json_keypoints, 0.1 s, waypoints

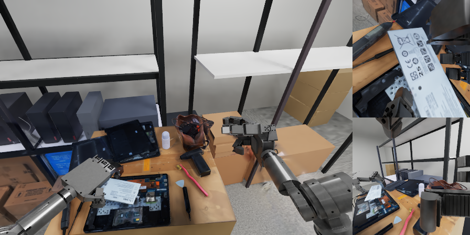R 502 -179 264, 30 95 1, -73 22 64, 124, tips -61 -28 152, -102 -168 146, -78 -190 142, -6 -90 64. L 409 264 70, 0 7 -100, 100 -4 -1, 74, tips -57 72 136, -79 166 130, -47 172 130, -11 105 33. Base. Camera 54 1 646, 81 -1 -58, -1 -100 0
{"right": {"points": [466.7, -293.7, 263.1, 555.1, -195.1, 218.0, 449.7, -163.2, 310.3], "thumb": [-60.5, -28.1, 151.9], "index": [-102.0, -168.3, 146.2], "middle": [-78.2, -189.6, 142.3], "ring": [-5.7, -90.1, 63.6]}, "left": {"points": [409.1, 255.2, 189.7, 455.8, 262.0, 69.7, 361.6, 265.4, 70.3], "thumb": [-56.8, 71.5, 136.3], "index": [-79.4, 166.1, 130.4], "middle": [-47.2, 172.0, 130.1], "ring": [-11.0, 105.1, 32.7]}, "base": [0.0, 0.0, 0.000]}

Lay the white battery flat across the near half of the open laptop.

{"right": {"points": [466.2, -293.9, 263.8, 555.4, -195.9, 218.9, 449.5, -163.1, 310.8], "thumb": [-60.5, -28.3, 151.9], "index": [-102.9, -169.6, 146.0], "middle": [-78.6, -190.2, 142.2], "ring": [-5.7, -90.1, 63.9]}, "left": {"points": [398.4, 240.5, 187.0, 440.7, 249.0, 66.9, 354.1, 249.0, 67.7], "thumb": [-57.2, 70.8, 136.8], "ring": [-11.1, 105.1, 32.3]}}
